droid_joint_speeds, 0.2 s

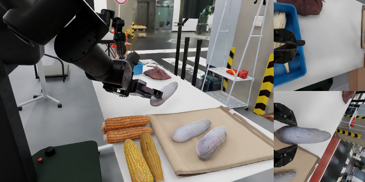R joints -56 -64 100 -113 -58 4 -38, 489 -197 78, 82 24 -52, 44 -85 30, 53. L joints -60 68 -70 -68 26 -11 -77, 451 379 145, -1 -57 -82, -100 1 0, 6. Camera 189 -874 426, 26 88 -40, 96 -28 0

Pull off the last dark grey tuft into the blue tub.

[-0.03, -0.17, -0.27, 0.28, -1.05, -0.14, 0.47, 0.87, 0.28, -0.37, 0.13, 0.76, -0.13, -0.53, -0.01, 1.00]
